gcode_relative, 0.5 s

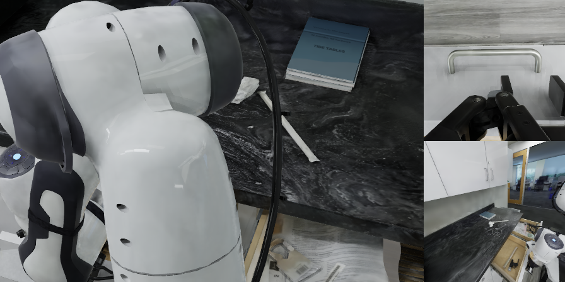R 300 359 -74, 17 -3 -99, -2 100 -3, 40. Camera -256 -109 871, 69 27 -67, 36 -93 0

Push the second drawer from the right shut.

G91 G1 X97.3 Y4.2 Z0.0 A0.1 B-7.8 C0.0 S39.7
